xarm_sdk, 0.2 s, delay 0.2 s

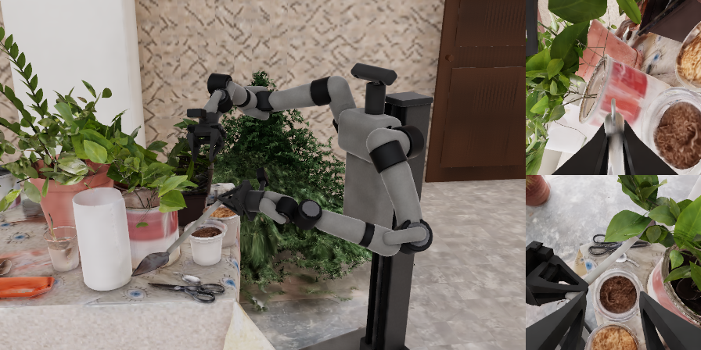R 574 -55 301, 41 59 -69, 75 -65 -11, 47. L 544 11 196, 54 -83 -15, -47 -15 -87, 11. Base. Camera 1064 1274 764, -43 -84 -34, -89 45 0
right.set_servo_cartesian([574.1, -54.6, 301.4, -171.2, -45.5, 42.8])
right.set_gripper_position(441)
left.set_servo_cartesian([544.3, 11.1, 196.3, -99.6, -28.1, -142.3])
left.set_gripper_position(102)
base.move(0.0, 0.0, 0.0)

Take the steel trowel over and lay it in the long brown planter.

right.set_servo_cartesian([583.0, -27.3, 299.0, -170.7, -45.8, 42.5])
right.set_gripper_position(454)
left.set_servo_cartesian([541.7, 0.4, 195.3, -98.6, -15.3, -132.6])
left.set_gripper_position(0)
base.move(-0.1, -0.1, 0.0)
